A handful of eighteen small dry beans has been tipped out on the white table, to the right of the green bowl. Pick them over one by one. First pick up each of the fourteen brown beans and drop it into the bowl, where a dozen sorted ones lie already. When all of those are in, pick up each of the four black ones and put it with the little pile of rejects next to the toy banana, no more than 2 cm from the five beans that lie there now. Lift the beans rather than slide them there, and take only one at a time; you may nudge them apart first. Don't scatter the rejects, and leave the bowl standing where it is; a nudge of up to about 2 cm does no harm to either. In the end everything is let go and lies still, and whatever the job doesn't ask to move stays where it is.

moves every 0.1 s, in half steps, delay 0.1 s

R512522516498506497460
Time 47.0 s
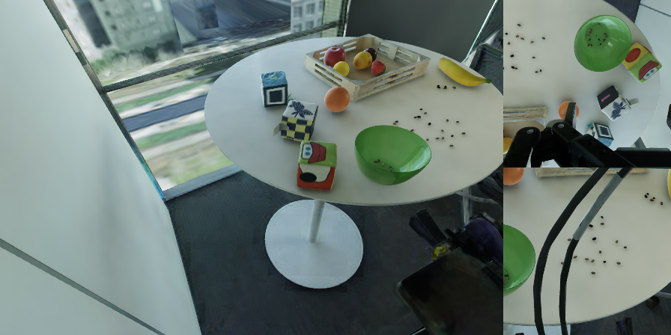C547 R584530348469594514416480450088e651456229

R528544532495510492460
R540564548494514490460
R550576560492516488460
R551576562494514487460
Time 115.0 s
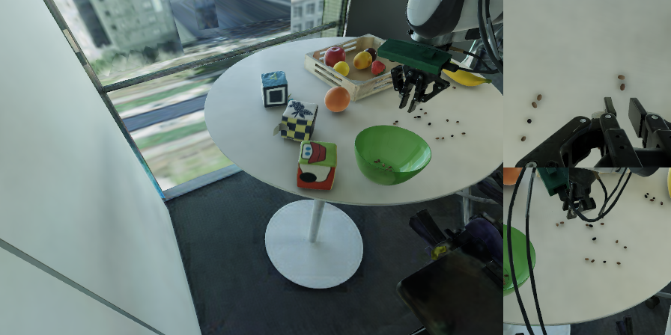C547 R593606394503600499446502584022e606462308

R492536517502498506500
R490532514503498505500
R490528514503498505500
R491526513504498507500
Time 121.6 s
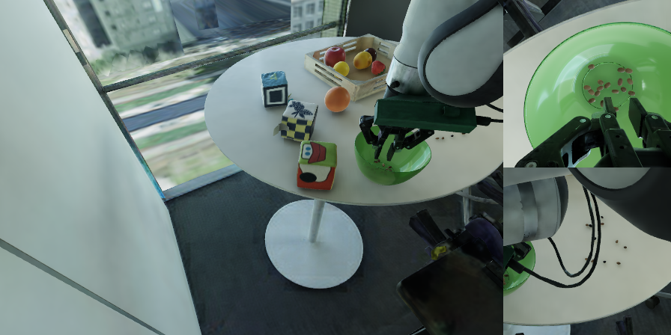C547 R563605353499600501405499531022e607453290

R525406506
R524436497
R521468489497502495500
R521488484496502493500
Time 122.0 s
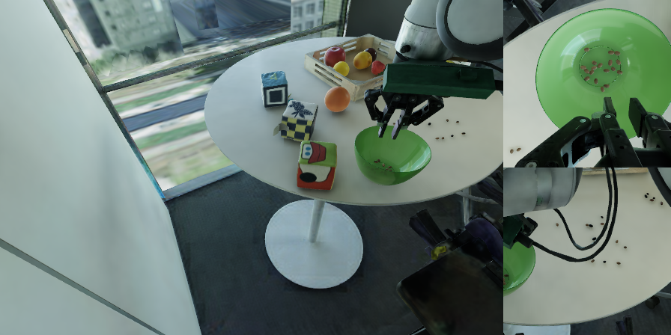C547 R563593356497600501405497530022e615449284

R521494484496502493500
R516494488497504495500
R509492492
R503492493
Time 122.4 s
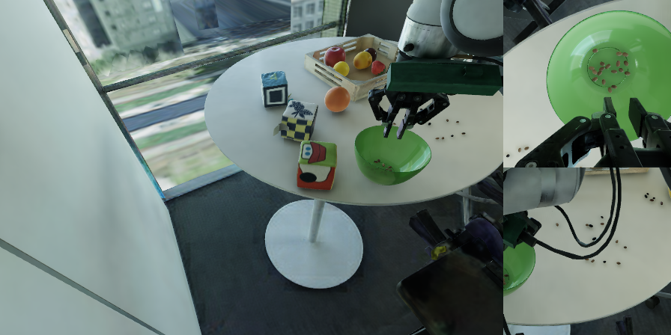C547 R565593354500600499405500530022e616449284

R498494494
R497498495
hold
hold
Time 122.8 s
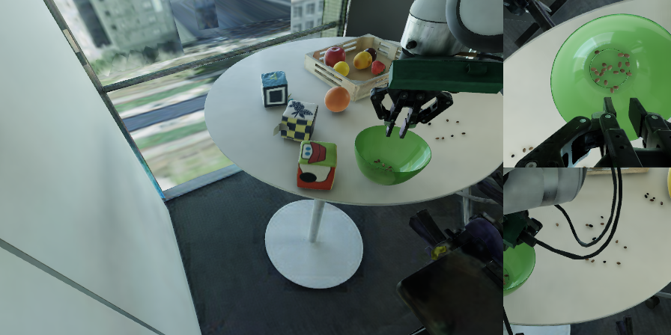C547 R566592354500600499405501531022e617448283

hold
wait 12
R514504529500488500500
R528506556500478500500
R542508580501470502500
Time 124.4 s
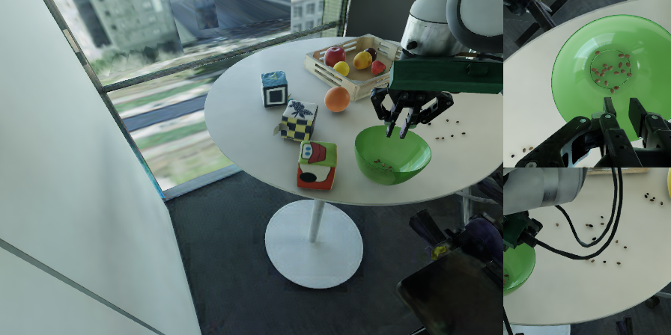C547 R566592354500600499404501529022e617449283

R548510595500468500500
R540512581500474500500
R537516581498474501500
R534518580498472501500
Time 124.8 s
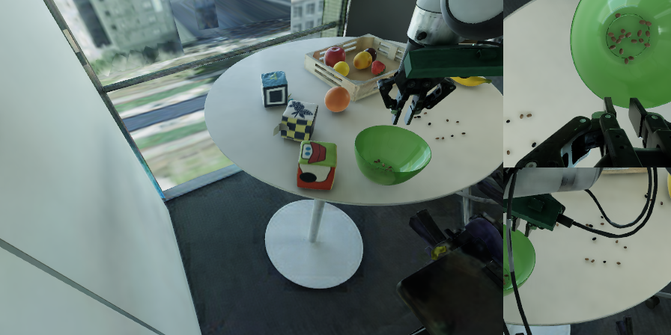C547 R574593366501600501401501516022e615450288

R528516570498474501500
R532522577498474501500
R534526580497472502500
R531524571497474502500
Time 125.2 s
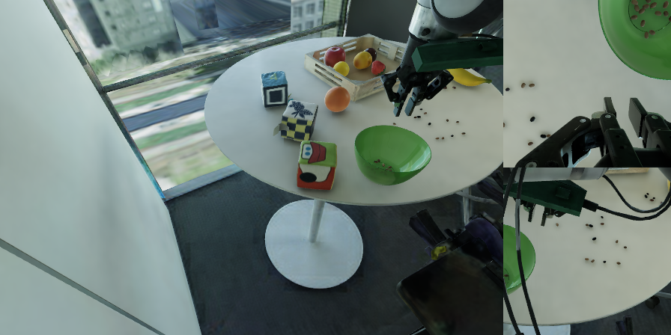C547 R579595375501600501400501504022e613452293

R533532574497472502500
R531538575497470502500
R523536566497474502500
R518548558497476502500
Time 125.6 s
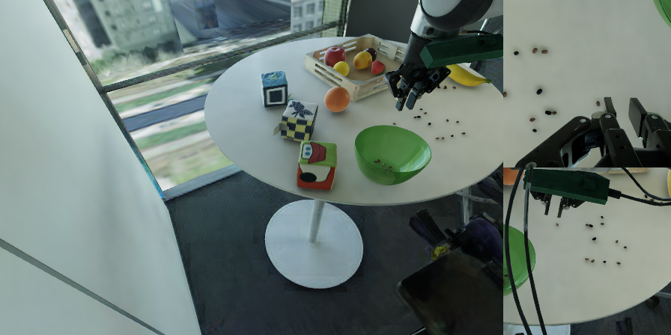C547 R585598385502600501400502492022e611456300

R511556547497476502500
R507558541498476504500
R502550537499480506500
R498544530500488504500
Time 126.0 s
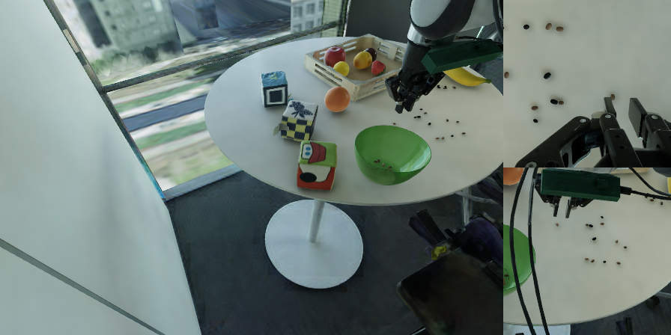C547 R589605391503600499402502481022e609461307

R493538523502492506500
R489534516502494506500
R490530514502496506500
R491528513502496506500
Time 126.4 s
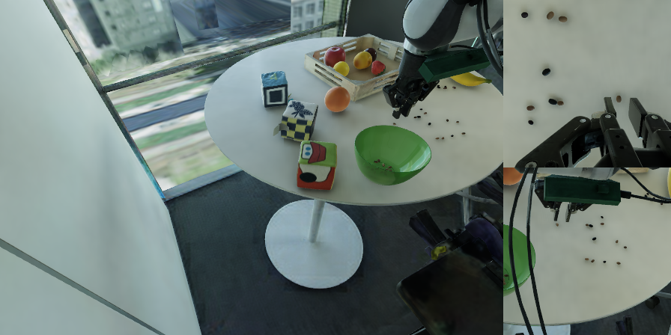C547 R589610392503600499403502478022e608464311

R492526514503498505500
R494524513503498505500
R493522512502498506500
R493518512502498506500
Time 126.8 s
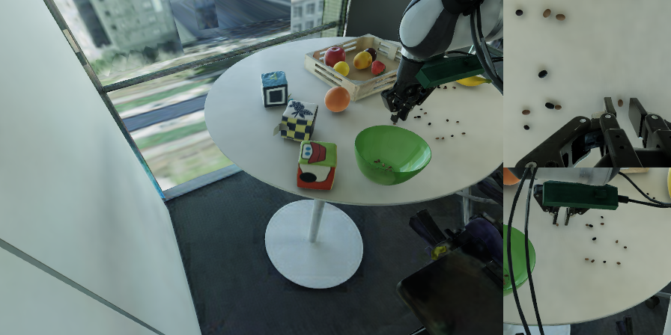C547 R589614393503600499403503478022e607466313

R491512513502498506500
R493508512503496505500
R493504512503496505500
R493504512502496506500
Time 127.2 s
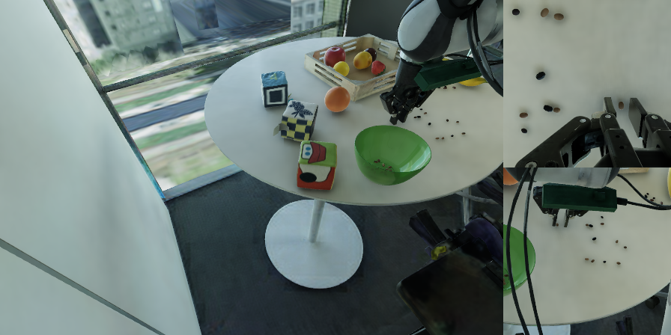C547 R589615393503600499403502478022e606467314

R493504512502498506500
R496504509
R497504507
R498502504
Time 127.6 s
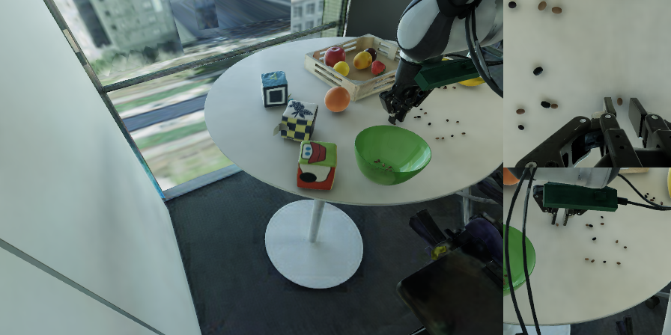C547 R588615394501600500403501477022e607467315

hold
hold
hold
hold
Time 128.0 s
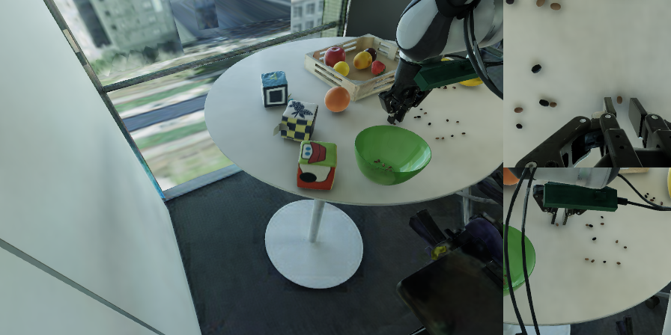C547 R588615394500600500403500477022e607467315

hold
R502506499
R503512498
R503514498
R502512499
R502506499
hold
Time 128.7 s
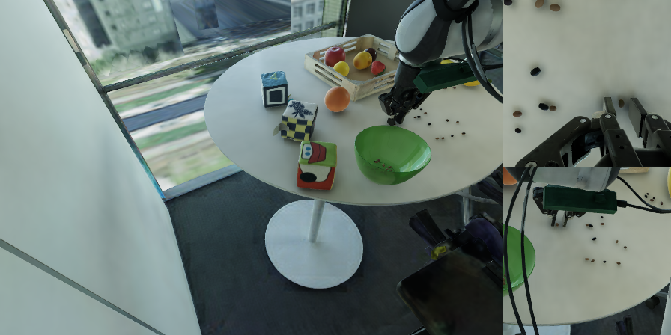C547 R588617394500600499403500477022e607468316

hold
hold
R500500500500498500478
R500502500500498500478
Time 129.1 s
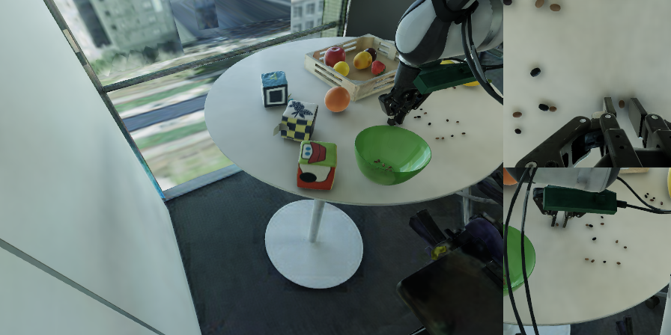C547 R588617394500600500403500477021e607468316

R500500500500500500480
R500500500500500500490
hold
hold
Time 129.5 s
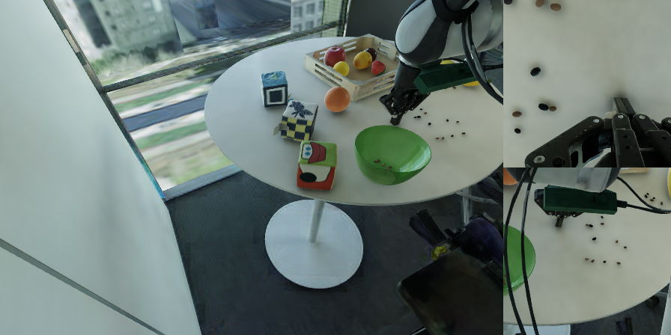C547 R588617394500600500403500476004e607468316

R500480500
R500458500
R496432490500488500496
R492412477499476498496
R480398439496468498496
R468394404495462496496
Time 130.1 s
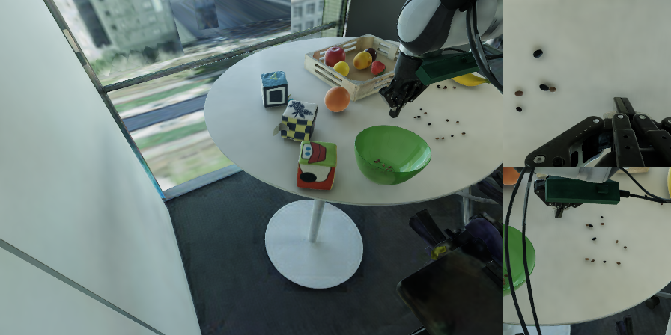C547 R586611396499600502404500471004e608465313

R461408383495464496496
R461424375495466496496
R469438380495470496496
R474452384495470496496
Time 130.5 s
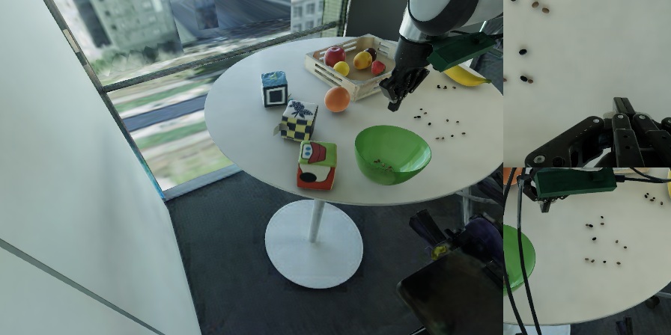C547 R578599385499600502411500455004e611457302

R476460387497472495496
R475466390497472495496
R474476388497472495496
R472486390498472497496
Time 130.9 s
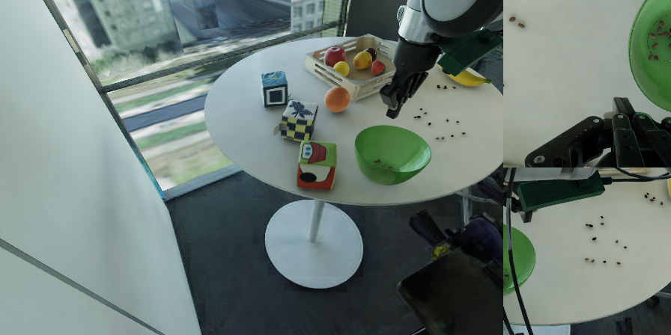C547 R572595372499600501418500442004e613452294

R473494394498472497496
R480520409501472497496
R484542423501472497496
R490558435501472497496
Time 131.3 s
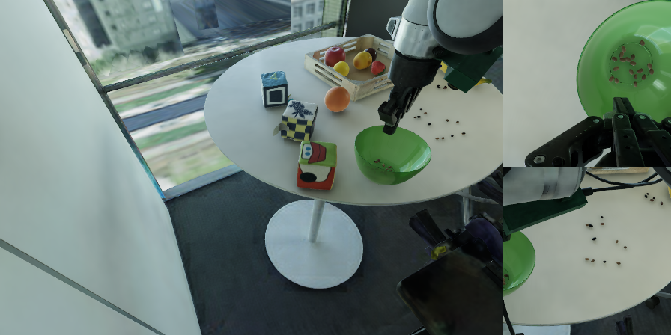C547 R565596359499600499427499432004e613451289

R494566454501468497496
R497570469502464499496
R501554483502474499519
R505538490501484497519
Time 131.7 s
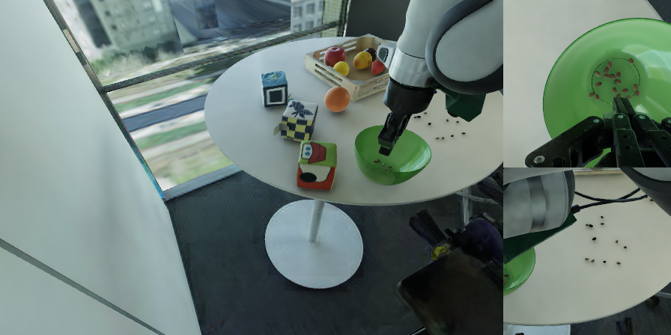C547 R563605352499600499438499421004e610452291

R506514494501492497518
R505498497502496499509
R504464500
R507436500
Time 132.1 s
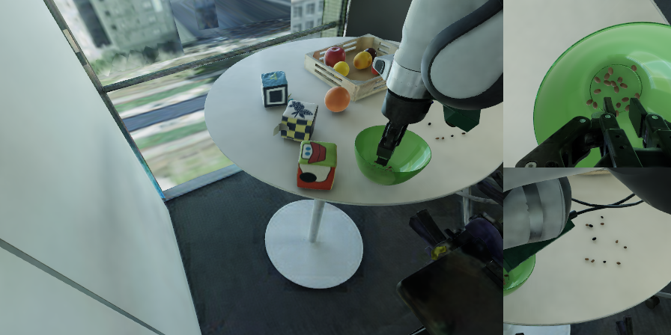C547 R564608351500600499442499419023e609454293

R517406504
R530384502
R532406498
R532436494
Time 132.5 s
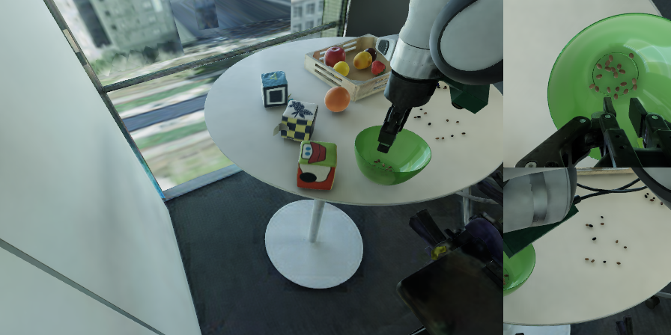C547 R563598354498600501442499419023e613451288

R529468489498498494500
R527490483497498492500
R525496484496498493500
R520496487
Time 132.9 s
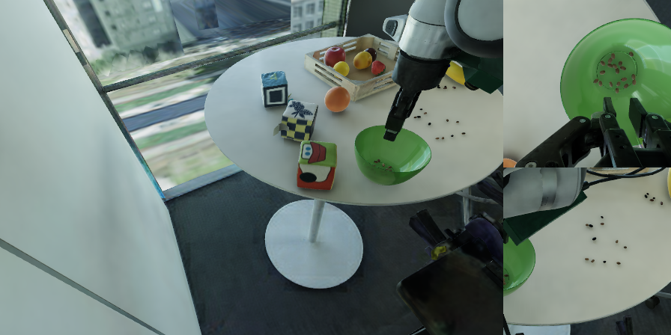C547 R565593354499600501443500418023e617449284

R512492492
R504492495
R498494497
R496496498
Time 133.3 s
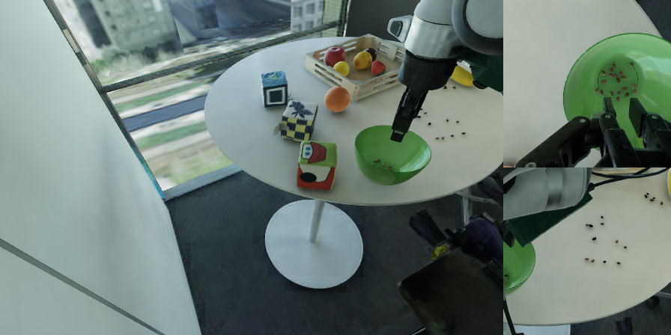C547 R567592353500600499443500418023e618448283

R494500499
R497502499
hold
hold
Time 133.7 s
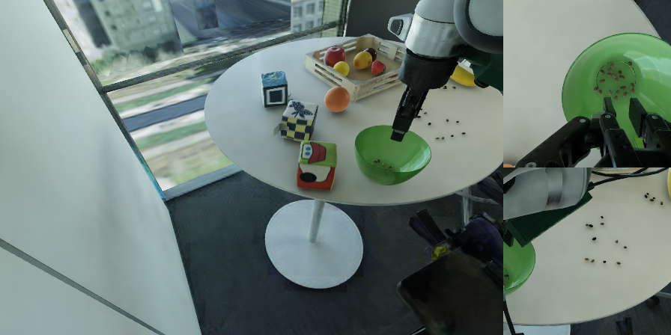C547 R567592352500600500443500418023e618448282

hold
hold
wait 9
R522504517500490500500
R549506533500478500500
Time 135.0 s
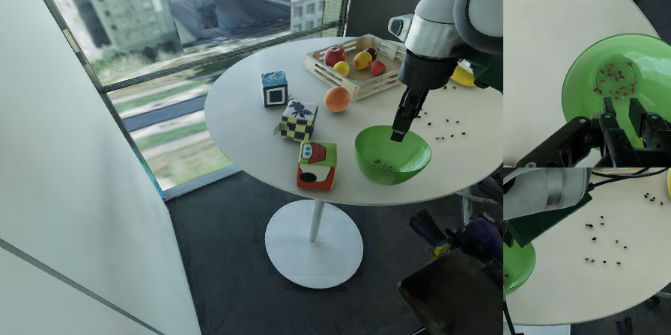C547 R567592352500600499442500418023e618448282

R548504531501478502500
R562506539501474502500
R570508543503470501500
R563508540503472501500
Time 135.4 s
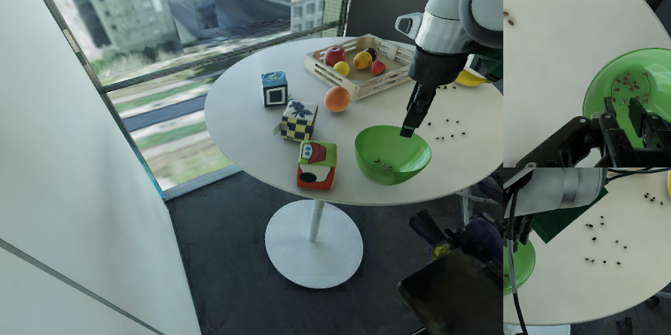C547 R574593356501600499450500414023e619448283

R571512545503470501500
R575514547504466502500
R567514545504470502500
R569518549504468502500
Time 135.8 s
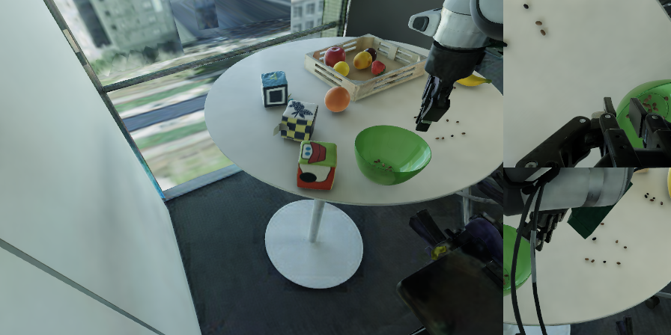C547 R584594361501600499461499408023e620448285

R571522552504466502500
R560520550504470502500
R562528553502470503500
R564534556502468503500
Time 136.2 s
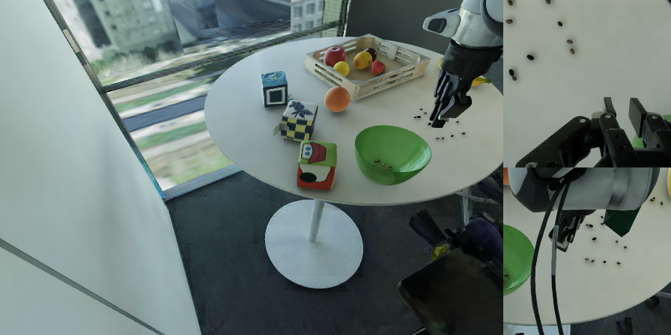C547 R595597366502600499474499403023e621449289

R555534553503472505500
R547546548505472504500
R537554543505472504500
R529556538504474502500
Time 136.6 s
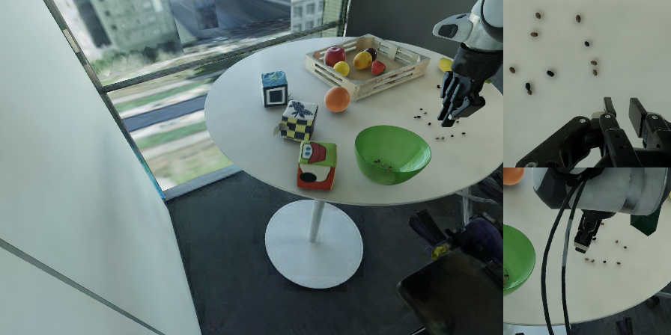C547 R604601371501600499486499401023e621452295

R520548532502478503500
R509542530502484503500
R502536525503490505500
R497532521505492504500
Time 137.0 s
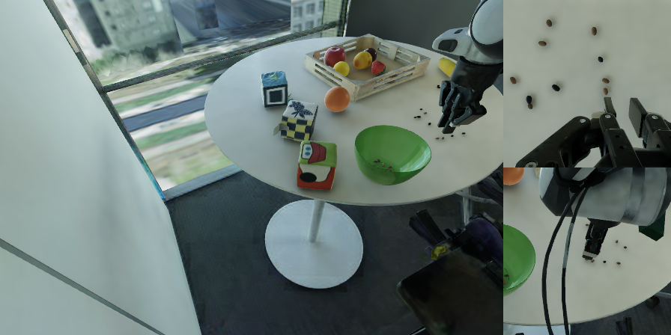C547 R607608373502600498495498400023e619455301

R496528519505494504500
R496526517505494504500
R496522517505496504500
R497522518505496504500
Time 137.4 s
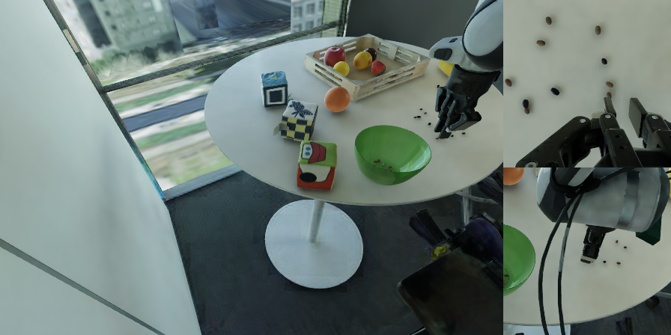C547 R607612373502600498496498400023e618457305

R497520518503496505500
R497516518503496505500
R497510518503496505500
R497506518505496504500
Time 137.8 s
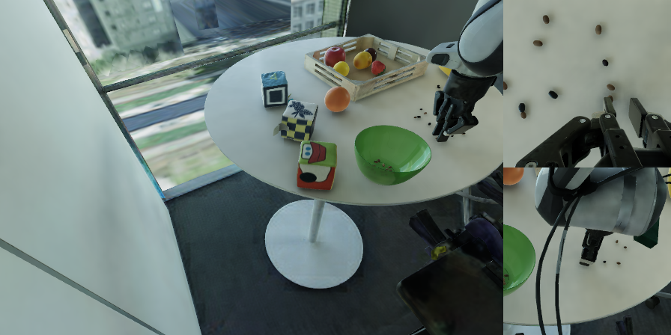C547 R607615373502600498496498400023e617458307

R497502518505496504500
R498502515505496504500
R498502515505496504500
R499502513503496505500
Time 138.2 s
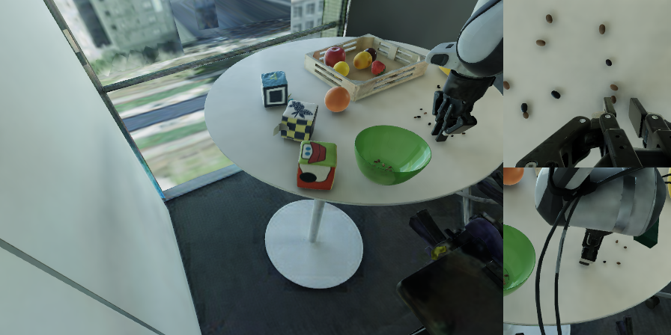C547 R607615374502600499496499400023e617459307

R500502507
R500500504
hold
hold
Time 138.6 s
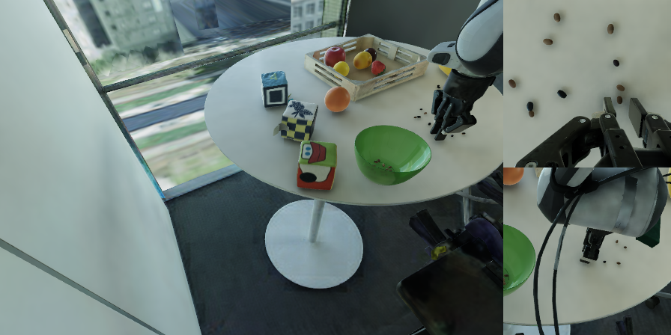C547 R607615376500600500498500400023e618459308

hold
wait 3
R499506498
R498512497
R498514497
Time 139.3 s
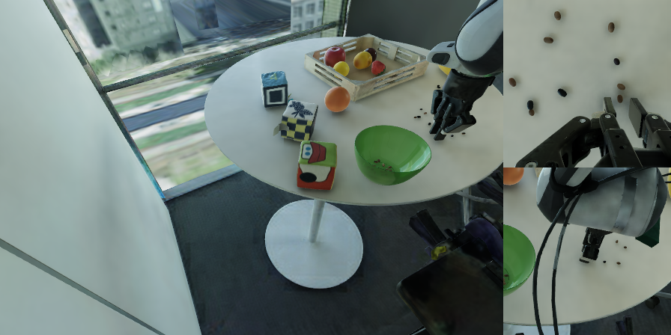C547 R607615376500600500498500400023e618459308

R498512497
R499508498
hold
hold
